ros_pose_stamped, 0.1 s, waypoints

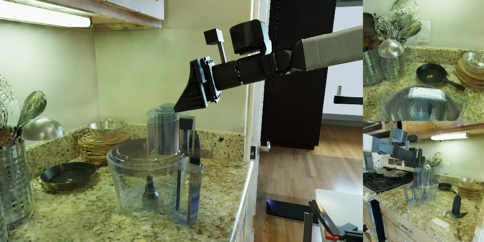R 466 -50 262, 96 11 -26, 12 -99 2, 59. Camera 233 528 378, 37 -90 -24, -93 -38 0
pose: {position: {x: 0.4663, y: -0.0498, z: 0.2624}, orientation: {x: -0.793, y: -0.054, z: -0.606, w: 0.030}}
gripper: {position: 0.0591}

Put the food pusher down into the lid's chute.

pose: {position: {x: 0.4613, y: -0.0483, z: 0.2476}, orientation: {x: -0.812, y: -0.050, z: -0.580, w: 0.039}}
gripper: {position: 0.0594}
